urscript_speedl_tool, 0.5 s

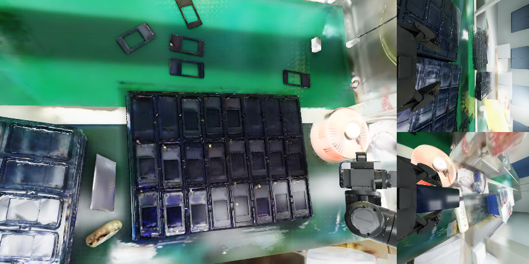R 781 729 32, 72 69 7, 2 8 -100, 77. L -394 626 -16, -3 58 81, 100 1 3, 92. Camera 845, 33 93 17, 94 -33 0

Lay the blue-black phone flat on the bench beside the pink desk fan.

speedl(in_tool([-0.004, 0.074, -0.006, -0.17, -0.01, 0.01]), a=5) # right
rq_move(94) # right
speedl(in_tool([0.000, 0.000, 0.000, 0.00, 0.00, 0.00]), a=5) # left
rq_move(0) # left
